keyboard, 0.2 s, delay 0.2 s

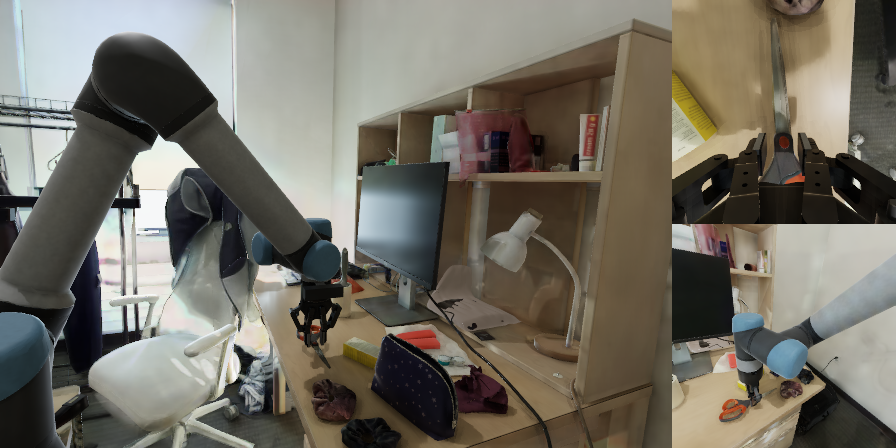R -43 392 785, 0 100 0, -95 0 -31, 28. Camera 451, 0 13 99, 100 -2 0

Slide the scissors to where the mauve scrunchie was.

> d27 r11 w33 q10 x27
